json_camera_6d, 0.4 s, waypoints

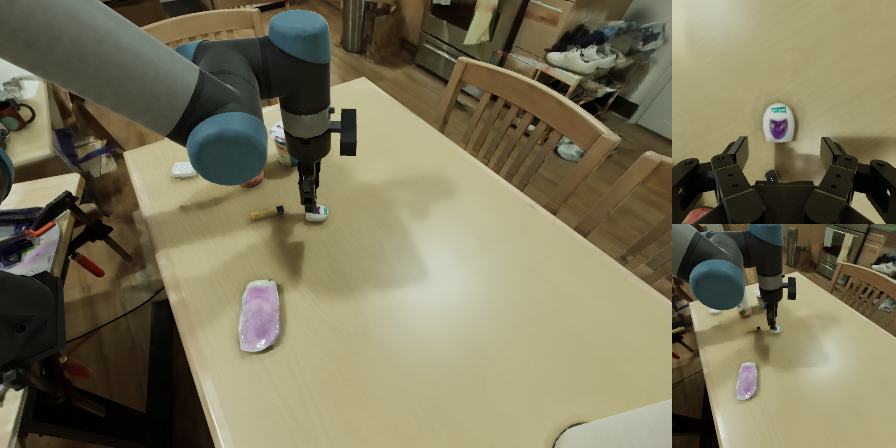R -46 -60 631, -1 63 78, -3 78 -63, 66. Camera 530, 0 -63 -78
{"arm": {"position": [-0.046, -0.060, 0.631], "rotation": [0.999, 0.028, -0.016, -0.032, 0.779, -0.627], "gripper": 0.066}}

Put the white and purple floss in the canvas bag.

{"arm": {"position": [-0.041, -0.031, 0.678], "rotation": [1.000, 0.026, -0.011, -0.027, 0.778, -0.627], "gripper": 0.066}}
